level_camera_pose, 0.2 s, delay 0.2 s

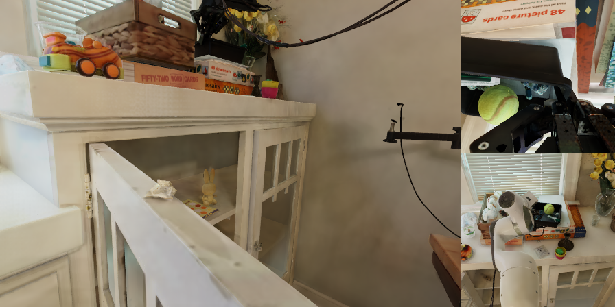R -99 -206 837, -32 75 58, -78 14 -61, 8. Camera -33, 1 19 98, 100 -5 0
R475448459468575558422514439008

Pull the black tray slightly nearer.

R476449460469575558421514440000
